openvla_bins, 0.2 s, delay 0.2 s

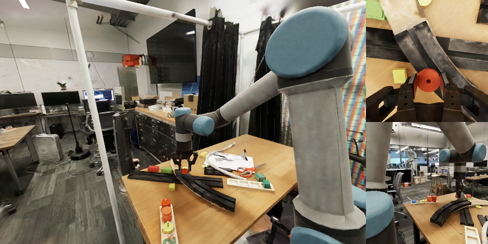R 10 232 742, 4 97 25, 100 -2 -6, 34. Camera 512, -3 -97 -25

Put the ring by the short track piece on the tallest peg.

110 138 91 128 114 124 61
